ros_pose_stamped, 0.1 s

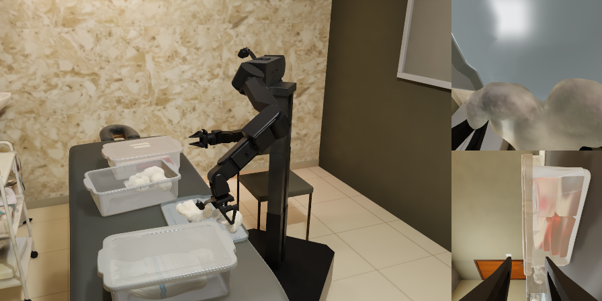R 512 37 113, 67 74 0, 0 0 -100, 38. L 11 669 60, -27 -1 -96, 67 -72 -18, 90. Base. Camera -542 1943 845, 38 -86 -34, -92 -40 0
right_pose: {position: {x: 0.5119, y: 0.0372, z: 0.1131}, orientation: {x: -0.660, y: 0.256, z: -0.254, w: 0.659}}
right_gripper: {position: 0.0381}
left_pose: {position: {x: 0.0105, y: 0.6695, z: 0.0599}, orientation: {x: -0.919, y: -0.371, z: 0.127, w: 0.048}}
left_gripper: {position: 0.0901}
base: {forward: 0.0000, left: 0.0000, turn_left: 0.000}

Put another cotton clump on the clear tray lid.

right_pose: {position: {x: 0.5116, y: 0.0377, z: 0.1132}, orientation: {x: -0.660, y: 0.256, z: -0.254, w: 0.659}}
right_gripper: {position: 0.0376}
left_pose: {position: {x: 0.0166, y: 0.6674, z: 0.0565}, orientation: {x: -0.921, y: -0.366, z: 0.126, w: 0.043}}
left_gripper: {position: 0.1000}
